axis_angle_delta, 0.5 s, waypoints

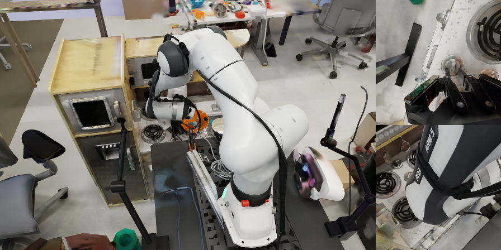R 495 211 97, -4 8 -100, 91 42 -1, 25. Camera -404 236 1169, 67 -7 -74, -10 -99 0

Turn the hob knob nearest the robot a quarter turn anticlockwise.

position: -0.1 0.6 -0.6; rotation: 0.47 0.22 -0.86 1.9; gripper: 2.5
